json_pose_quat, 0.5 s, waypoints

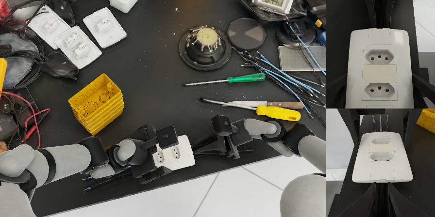R 365 -121 27, -1 93 -36, 100 0 -2, 15. L 364 -35 32, 1 -64 -77, -100 -1 -1, 80. Camera 9 52 1136, 40 -10 -91, -24 -97 0
{"right": {"position": [0.365, -0.121, 0.027], "rotation": [0.406, -0.587, -0.579, -0.393], "gripper": 0.015}, "left": {"position": [0.364, -0.035, 0.032], "rotation": [0.236, 0.668, -0.662, 0.244], "gripper": 0.080}}

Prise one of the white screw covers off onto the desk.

{"right": {"position": [0.367, -0.115, 0.041], "rotation": [0.411, -0.576, -0.582, -0.402], "gripper": 0.016}, "left": {"position": [0.361, -0.038, 0.032], "rotation": [0.238, 0.667, -0.662, 0.244], "gripper": 0.068}}
